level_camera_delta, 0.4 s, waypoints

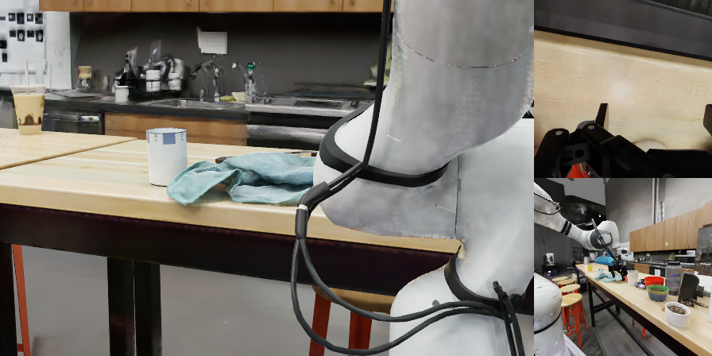R 299 168 1077, -2 97 23, -97 -7 22, 88. Camera 272, 0 18 98, 100 0 0

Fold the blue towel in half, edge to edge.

R459503517504482487490
